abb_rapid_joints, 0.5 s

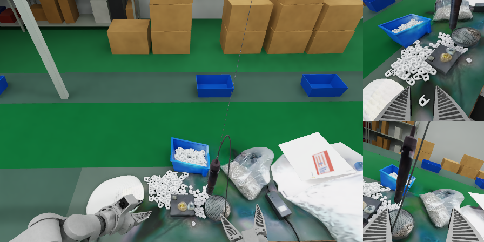R joints -156 6 5 -167 -20 -23 17, 357 -255 176, 92 1 -39, 13 -95 28, 119. L joints 88 73 4 -152 -81 61 19, 408 101 109, 51 -42 -75, -75 -64 -15, 45. Camera 33 -32 984, 70 -2 -72, -2 -100 1
T_ROB_R: MoveAbsJ [-156.5,6.3,4.8,-167.2,-20.1,-23.1,17.2], vmax, fine, tool0;
T_ROB_R: g_MoveTo 118.8;
T_ROB_L: MoveAbsJ [88.0,73.2,3.5,-151.7,-80.9,61.0,18.6], vmax, fine, tool0;
T_ROB_L: g_MoveTo 45.1;

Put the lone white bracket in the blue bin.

T_ROB_L: MoveAbsJ [65.5,72.9,25.1,-144.8,-60.1,64.4,-10.2], vmax, fine, tool0;
T_ROB_L: g_MoveTo 45.9;
